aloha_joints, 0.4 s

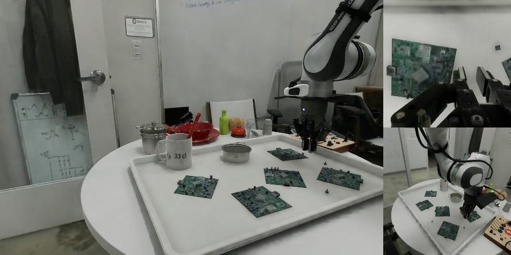R joints -33 32 14 -121 -15 150 -89, 542 -168 52, -1 1 -100, -99 13 1, 18. Camera 129 497 305, 84 -47 -25, -49 -87 -2
[-0.570, 0.557, 0.252, -2.116, -0.256, 2.627, -1.556, 0.21]

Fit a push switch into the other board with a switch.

[-0.635, 0.476, 0.265, -2.256, -0.285, 2.685, -1.688, 0.20]
